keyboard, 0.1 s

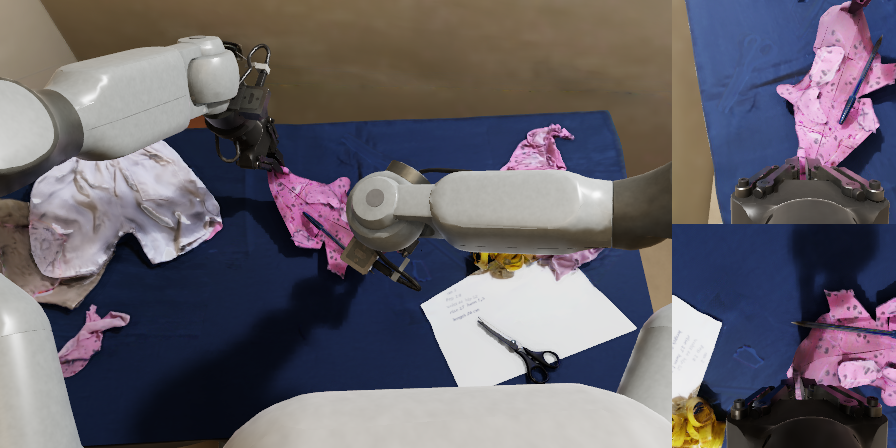R 95 985 312, 13 97 18, -83 0 56, 9. L -95 967 433, 32 95 -4, -22 3 -97, 9. Camera 1063, 0 95 33, 100 0 0

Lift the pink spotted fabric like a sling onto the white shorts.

R> r2 x9 L> r3 x9
